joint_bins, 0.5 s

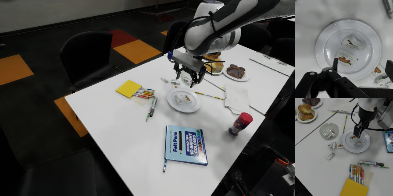R joints 25 28 -25 -115 18 140 67, 605 12 138, 0 0 -100, 98 20 0, 79. Camera 256 525 603, 54 -45 -71, -57 -82 9

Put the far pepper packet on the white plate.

128 128 128 128 129 128 128 228
